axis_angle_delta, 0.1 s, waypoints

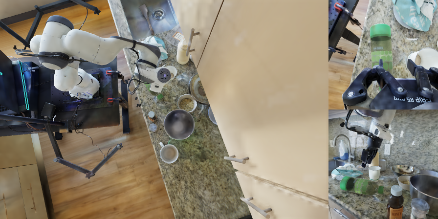R 483 -50 169, -15 33 -93, 92 40 -1, 60. Camera 505 -485 1372, 1 18 -98, 99 -12 -1

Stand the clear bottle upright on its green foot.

position: 2.3 -4.1 -0.8; rotation: -0.88 -0.22 0.43 1.6; gripper: 6.0
